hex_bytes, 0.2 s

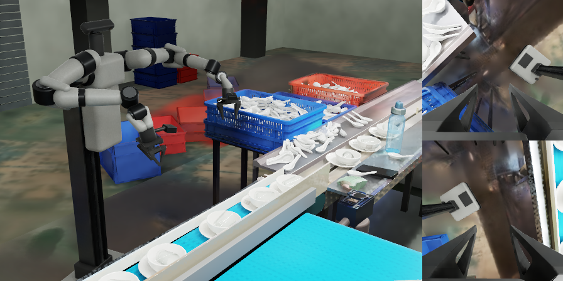R -202 666 1614, 22 96 15, 56 0 -83, 63. L 85 667 2144, 6 94 -33, -99 0 -16, 59. Base. Camera 835, 0 34 94, 100 0 0

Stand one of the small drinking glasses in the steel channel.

8008008008008008004F18008008008008008005908718327F2
